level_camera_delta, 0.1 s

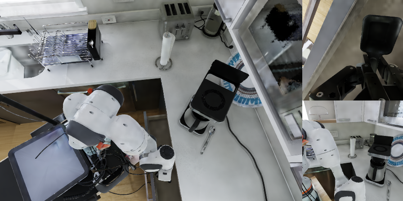R 83 1062 -41, 2 96 -29, 79 16 59, 19. Camera 1008, 0 92 40, 100 0 0

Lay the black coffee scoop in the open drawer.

R505536491498500501481
